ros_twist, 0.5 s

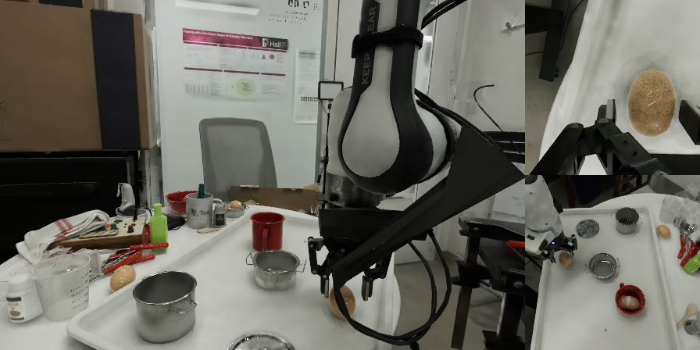R 399 7 40, 0 -1 -100, 95 31 0, 62. Camera 350 485 331, 39 -90 -18, -92 -40 1

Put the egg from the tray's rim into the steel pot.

twist: {linear: {x: 0.001, y: 0.000, z: 0.001}, angular: {x: 0.00, y: 0.00, z: 0.00}}
gripper: {position: 0.062}
